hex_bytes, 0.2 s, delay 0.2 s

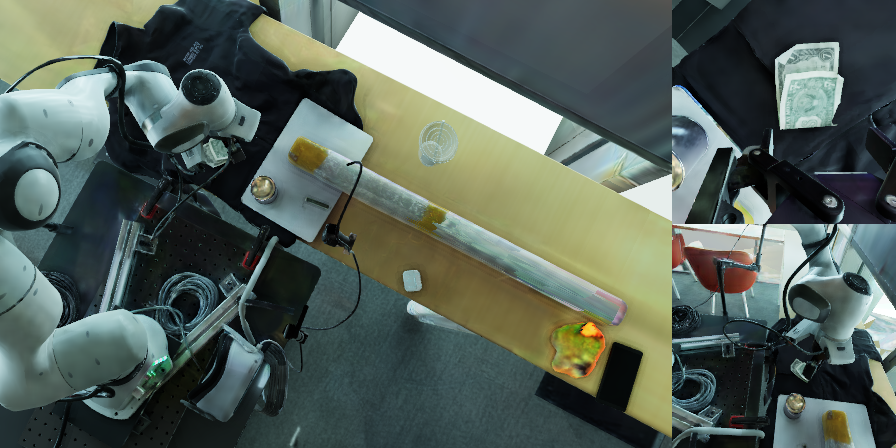R -241 1420 389, -1 100 0, -44 -1 90, 89. Camera 1480, 1 99 13, 100 -1 0

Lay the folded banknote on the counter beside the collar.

80E7F3899800800800001
